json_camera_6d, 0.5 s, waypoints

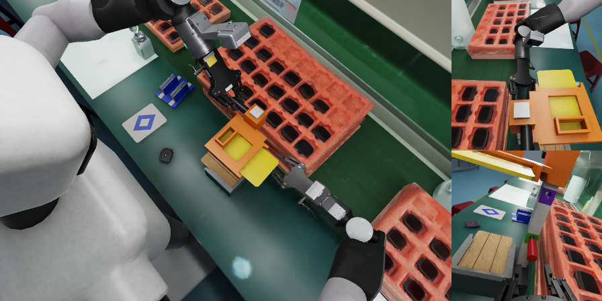R 145 36 729, -69 -61 39, 66 -75 0, 32. L 27 -115 625, 51 71 50, -69 68 -26, 18. Camera 851, 0 -34 -94
{"right": {"position": [0.145, 0.036, 0.729], "rotation": [-0.295, -0.260, -0.919, 0.662, -0.750, -0.001], "gripper": 0.032}, "left": {"position": [0.027, -0.115, 0.625], "rotation": [0.518, 0.212, -0.829, -0.690, 0.676, -0.258], "gripper": 0.018}}

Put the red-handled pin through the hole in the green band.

{"right": {"position": [0.146, 0.036, 0.729], "rotation": [-0.296, -0.259, -0.919, 0.662, -0.750, -0.001], "gripper": 0.032}, "left": {"position": [0.027, -0.098, 0.672], "rotation": [0.515, 0.213, -0.831, -0.690, 0.678, -0.253], "gripper": 0.000}}
